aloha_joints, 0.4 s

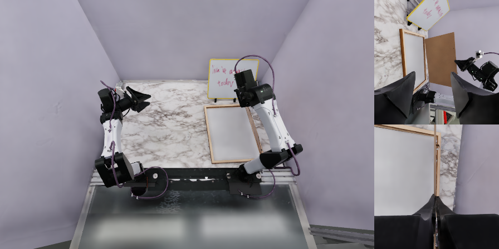R joints 22 85 106 -76 31 -2, 314 -276 321, 64 -29 -71, 7 -90 43, 2. L joints 17 70 58 -8 61 -62, 334 241 310, 70 -69 -18, 0 -25 97, 59. Camera -187 38 959, 49 -1 -87, 0 -100 1
[0.305, 1.222, 1.020, -0.147, 1.058, -1.085, 0.68, 0.381, 1.488, 1.849, -1.319, 0.539, -0.042, 0.03]

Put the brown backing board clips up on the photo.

[0.253, 1.236, 1.006, -0.029, 1.131, -1.249, 0.69, 0.381, 1.488, 1.847, -1.319, 0.539, -0.042, 0.00]
